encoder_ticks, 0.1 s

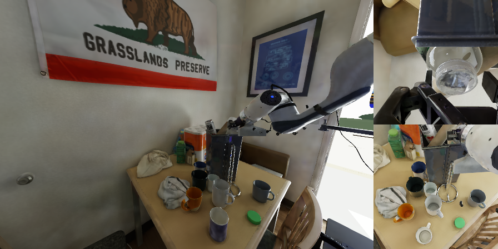R joints -53 -5 42 -128 -82 161 97, 646 -140 395, 66 -50 -55, 60 80 0, 68. Camera 255 565 571, 77 -60 -21, -61 -79 2
1442,1996,2522,596,1119,3874,3147,68

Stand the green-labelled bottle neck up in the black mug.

1442,1996,2522,596,1120,3873,3147,28
